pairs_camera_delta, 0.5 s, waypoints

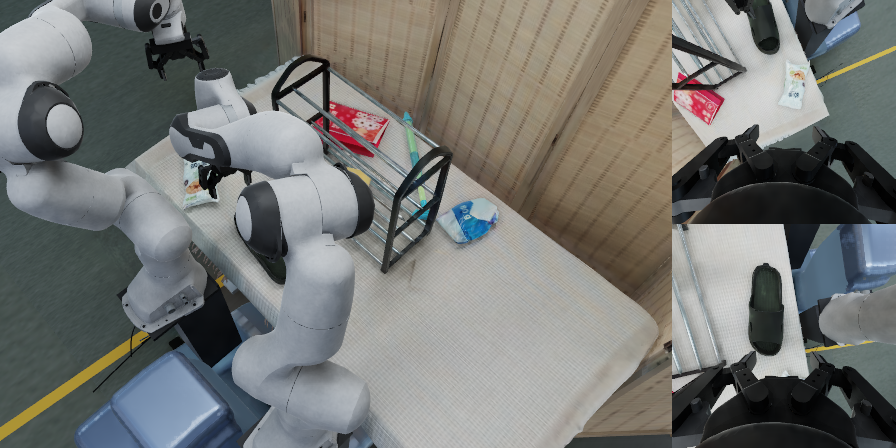R -267 -89 1372, -2 69 72, -84 38 -39, 85. L -388 -382 1370, 0 54 84, -96 22 -14, 85. Camera 1299, 0 -53 -85

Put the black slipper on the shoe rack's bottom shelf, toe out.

R: position x=-24 y=+3 z=+65 rotation rx=-5.6 ry=+10.0 rz=-3.7 grip=+1 | L: position x=+0 y=+0 z=-1 rotation rx=+0.1 ry=+0.1 rz=-0.1
